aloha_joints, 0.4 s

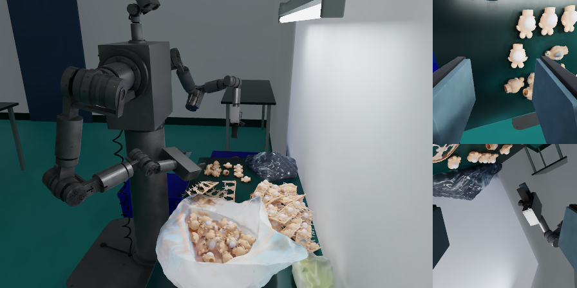R joints 78 -88 32 103 15 -21 0, 201 15 188, 40 88 -24, -78 47 42, 74. L joints -102 -51 109 -112 -58 98 -33, 342 446 158, -1 -31 -95, -1 -95 31, 36. Camera 418 -1214 715, -10 93 -34, 99 10 0
[-1.788, -0.898, 1.910, -1.963, -1.015, 1.714, -0.569, 0.44, 1.357, -1.531, 0.551, 1.801, 0.261, -0.363, 0.007, 0.90]

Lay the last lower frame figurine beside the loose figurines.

[-1.867, -0.814, 1.742, -1.761, -1.254, 1.737, -0.371, 0.44, 1.348, -1.539, 0.560, 1.861, 0.240, -0.422, 0.019, 0.89]
